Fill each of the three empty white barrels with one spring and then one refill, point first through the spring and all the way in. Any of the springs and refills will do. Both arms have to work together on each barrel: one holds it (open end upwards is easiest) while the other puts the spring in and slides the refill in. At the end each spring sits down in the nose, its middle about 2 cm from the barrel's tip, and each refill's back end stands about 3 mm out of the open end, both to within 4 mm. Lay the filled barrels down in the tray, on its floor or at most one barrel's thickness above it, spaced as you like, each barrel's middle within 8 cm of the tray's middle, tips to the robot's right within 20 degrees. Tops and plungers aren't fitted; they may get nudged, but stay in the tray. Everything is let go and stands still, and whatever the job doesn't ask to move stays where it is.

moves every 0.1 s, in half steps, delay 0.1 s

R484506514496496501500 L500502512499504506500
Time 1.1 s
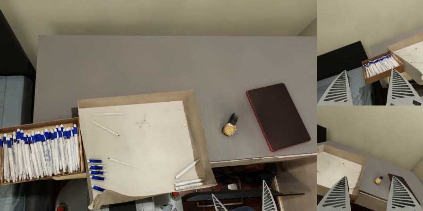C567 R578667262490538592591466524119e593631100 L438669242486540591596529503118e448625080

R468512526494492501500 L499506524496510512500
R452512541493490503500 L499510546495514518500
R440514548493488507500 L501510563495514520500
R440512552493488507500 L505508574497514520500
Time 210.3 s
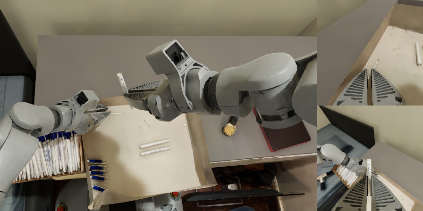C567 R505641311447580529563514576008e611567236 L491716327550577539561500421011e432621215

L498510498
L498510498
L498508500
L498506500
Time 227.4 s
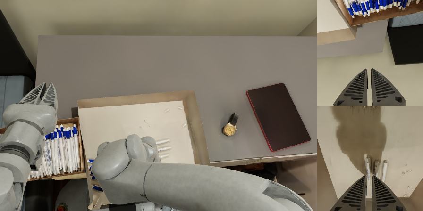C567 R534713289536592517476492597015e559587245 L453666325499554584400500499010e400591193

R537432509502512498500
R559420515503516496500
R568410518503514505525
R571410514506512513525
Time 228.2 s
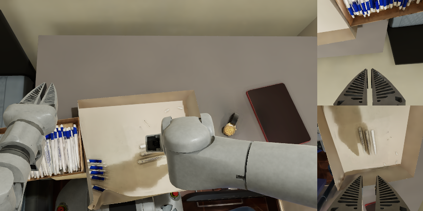C567 R556682292524595519496481598038e590563242 L454666325500554584400500499010e400591193

R544436506519520519500
R536454503516518512500
R520474501511512508500
R512486500506508503500e508476485
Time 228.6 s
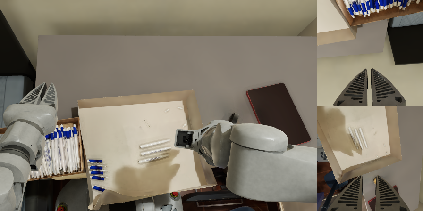C567 R563673294517594528510470595038e604556236 L454666325500554584400500499010e400591193

R504494499e495474491
R497490508
R497496504
hold
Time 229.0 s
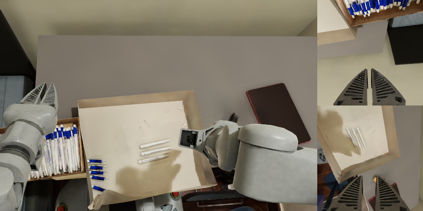C567 R563672294518594528511469594038e605554234 L454666325500554584400500499010e400591193

hold
hold
hold
hold
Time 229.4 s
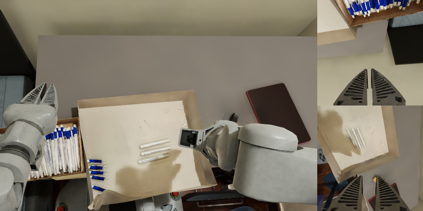C567 R563672294518594528511469594038e605554234 L454666325500554584400500499010e400591193

hold
hold
hold
hold
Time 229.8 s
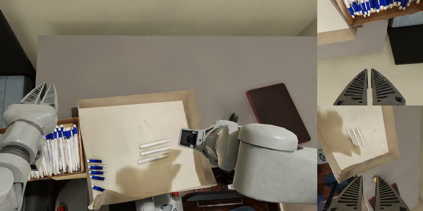C567 R563672293518594528512469595038e605554234 L454666325500554584400500499010e400591193

hold
hold
hold
hold
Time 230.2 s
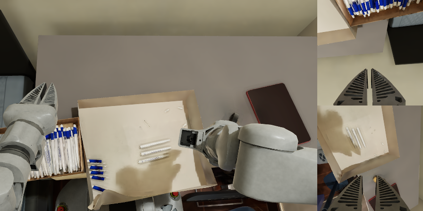C567 R563672293518594528512469595038e605554234 L454666325500554584400500499010e400591193

done
